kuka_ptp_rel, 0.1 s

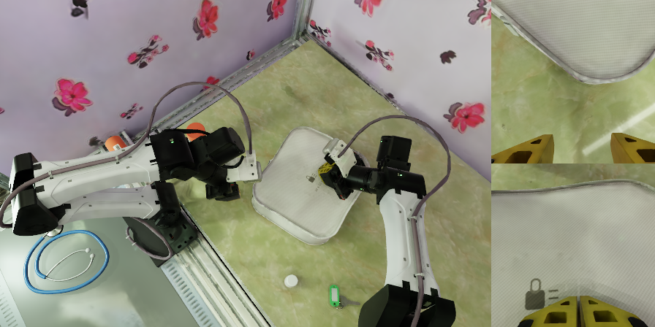R joints 37 142 126 -50 -44 -56, 377 125 101, -19 73 -66, 97 24 -1, 0. L joints -19 45 34 -52 4 14, 179 235 112, 39 -20 -90, -53 -84 -4, 36. Camera 30 2 837, 25 32 -91, 78 -62 0

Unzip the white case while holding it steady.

R: PTP_REL {A1 0.00, A2 -0.04, A3 -0.08, A4 0.07, A5 0.01, A6 0.06}
L: PTP_REL {A1 4.83, A2 6.45, A3 3.27, A4 -2.10, A5 3.41, A6 12.15}
L: GRIP(36.0)
